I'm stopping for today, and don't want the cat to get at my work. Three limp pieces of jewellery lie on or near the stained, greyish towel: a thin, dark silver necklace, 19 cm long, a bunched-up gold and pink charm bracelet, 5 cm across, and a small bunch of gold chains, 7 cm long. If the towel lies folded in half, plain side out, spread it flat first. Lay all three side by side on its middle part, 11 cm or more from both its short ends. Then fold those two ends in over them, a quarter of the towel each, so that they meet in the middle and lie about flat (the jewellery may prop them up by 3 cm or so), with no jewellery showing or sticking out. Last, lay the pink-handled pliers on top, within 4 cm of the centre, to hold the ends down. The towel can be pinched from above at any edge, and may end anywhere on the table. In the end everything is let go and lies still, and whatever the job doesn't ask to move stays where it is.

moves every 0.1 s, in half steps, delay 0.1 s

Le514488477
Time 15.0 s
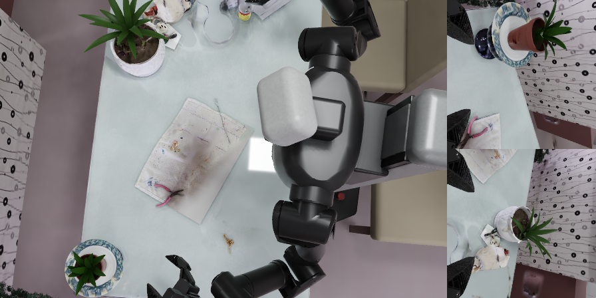C581 R514799425420558483481501598093e606811394 L448832214433558546556498583092e561821218

Le528474454
L505502496e535466443
L505504494e533462444
L504504493e529458445
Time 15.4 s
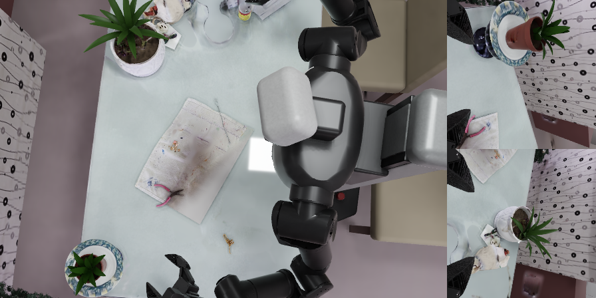C581 R514799425420558483481501598093e606811394 L447832215432557547556498583092e565817210

L505504494e527454446
L505506490e530446441
L505506488e529438437
L503506489e526432435
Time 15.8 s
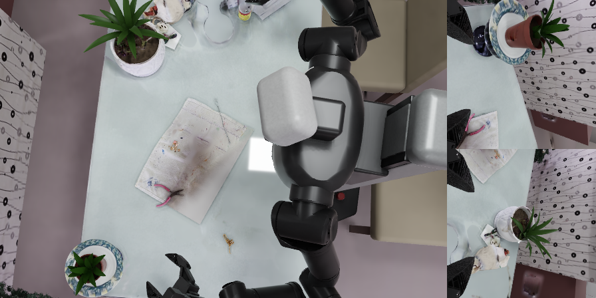C581 R514799425420558483481501598093e606811394 L448832215433557548557498582092e570810202

L501504496e524426436
hold
hold
L497496505
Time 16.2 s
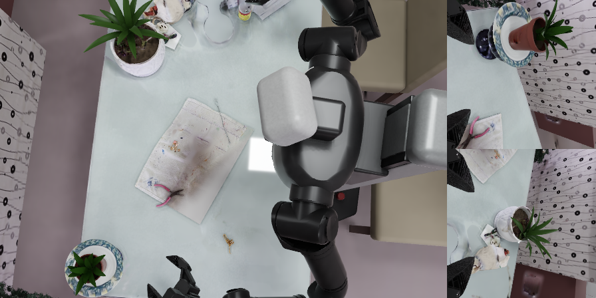C581 R514799425420558483481501598093e606811394 L448833214433558546556499583092e573802194

L497496503
L499498504
L499498504
hold
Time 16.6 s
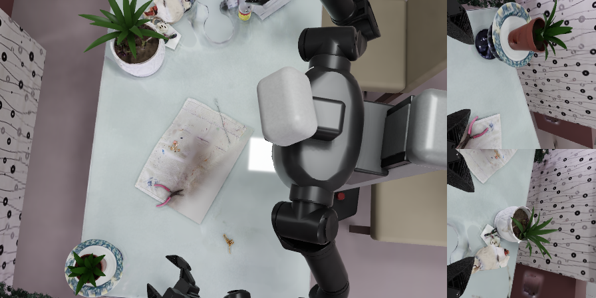C581 R514799425420558483481501598093e607810394 L448832214433558546556499583092e573800193

Re525484505
Re549466508
R505500503e559454507
R504500507e559450507
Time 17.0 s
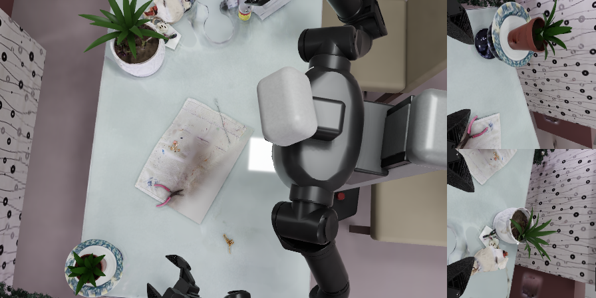C581 R513799423420557482479502598093e612807395 L448832214433558546556498583092e573799192

R508502512e562442506
R509500516503506497500e566434505
R507498517504506499500e566428505
R502496514504506499500e566422503
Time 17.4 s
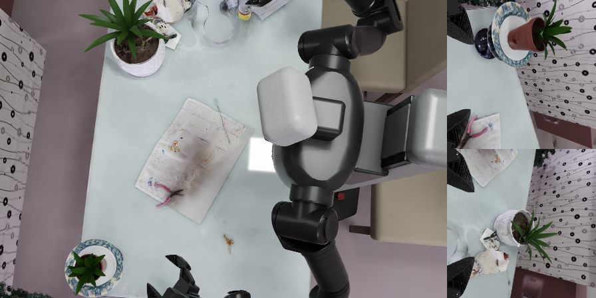C581 R514799423420557481479502598093e620799395 L448832214433558546556498583092e573799192

R500496506e561422502
R499494504
R501496504
R494492500
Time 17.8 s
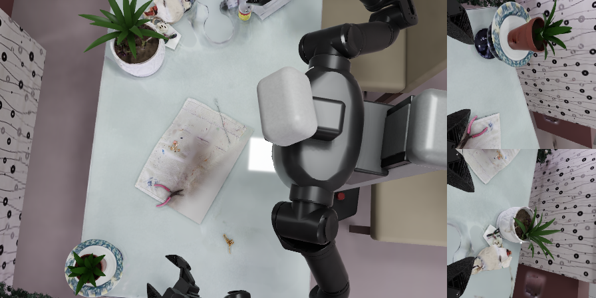C581 R515800425421559483480501598093e627791396 L448832214433558546556498583092e573799192

R494494500
R498496499
hold
hold
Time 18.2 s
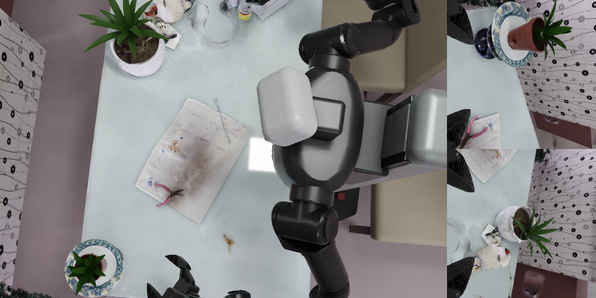C581 R514799425420558484481501598093e628790396 L448832214433558546556498583092e573799192

hold
hold
hold
hold
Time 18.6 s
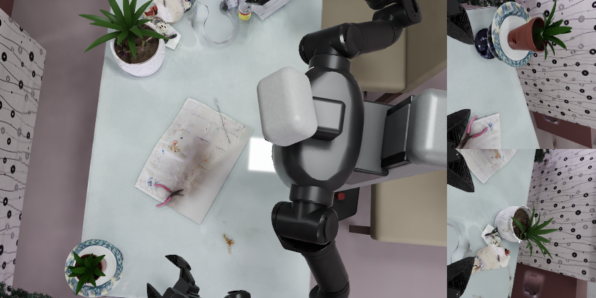C581 R514799425420558484481501598093e628789396 L448832214433558546556498583092e573799192

R498512486504494499460 L503508516498494492484
R496522474507490496460 L506516534495488485484
R496548445509482487460 L510522572494484473486
R492562427514476483461 L512532593491478463493
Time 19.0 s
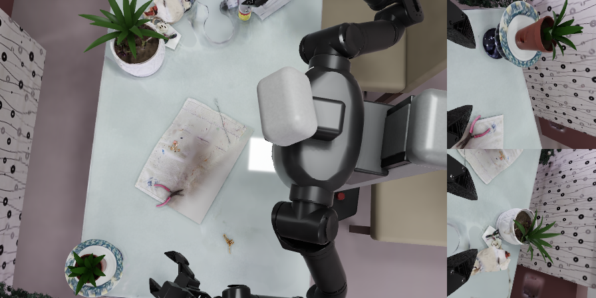C581 R513802421422560482476498597066e629788396 L449836217436566539548495587080e569801193

R491576409519470480476 L511526612490476461500
R496548439510480486486 L498508582495486478500
R496552432510478484494 L514530579490474461500e396438448
R492570419519472482500 L522542606486466446500e369406433
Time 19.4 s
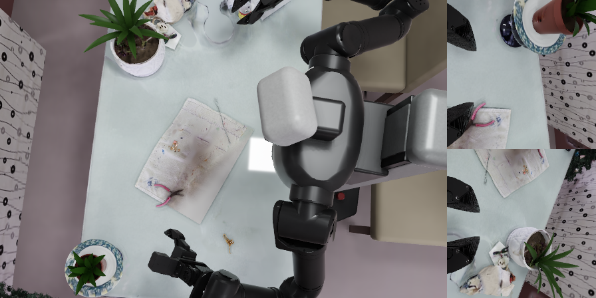C581 R512814408433571478460491591036e630782399 L450841232444577530537491592076e552806195

R491584394520464477500e465450576 L537558629483454430500e334396448
R493584394518466476500e433454596 L556582629475442411500e309418490
R495584395520464475500 L580608618467434393500e297442535
R495580395520464477500 L591620593460436389500e300434551
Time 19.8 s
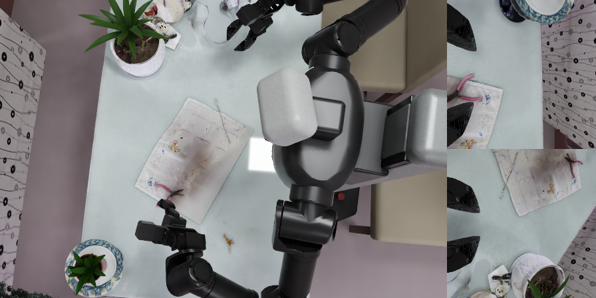C581 R509830390450583477440486579035e619774415 L446842256452583528524482595076e534799192

R493578395520464477500 L593616578455444394500e306424563
R490576399521462479500 L580594549457456413500e340426559
R487578410525462478500e151208527 L563574522459466433500e374434553
R496598426534468473500e109216446 L539548498468478457500e416446534
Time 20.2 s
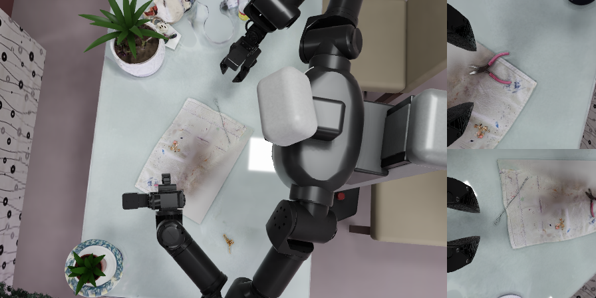C581 R506843368466590474421487560035e583764431 L455854273488599512494487599076e512793198

R496622411540466467500e084302364 L515522493483492484500e457462515
R489634369538458466500e095412298 L499504496493500498500
R487638335534452467500e144500253
R494622328524454470500e236552261
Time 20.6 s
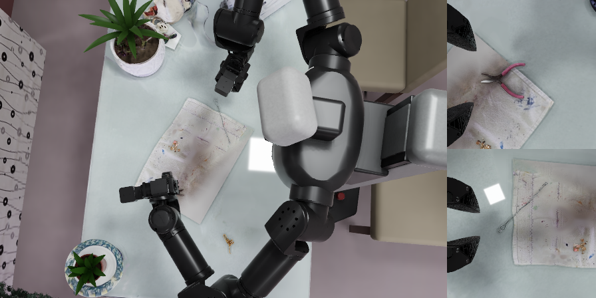C581 R504857361483598490411489544035e536734421 L458859272500600500486500599076e502786202

R501600347518460476500e331574297 L501500504e488470493
R504556411509476487500e426556387 L501500504e485464492
R499526469506490492500 L498498494
R497510490
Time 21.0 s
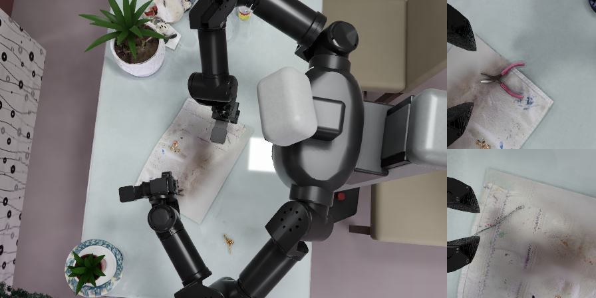C581 R504873338499600499402499522035e504742389 L458859272500600500487500599076e501782201

R499504496
hold
hold
hold
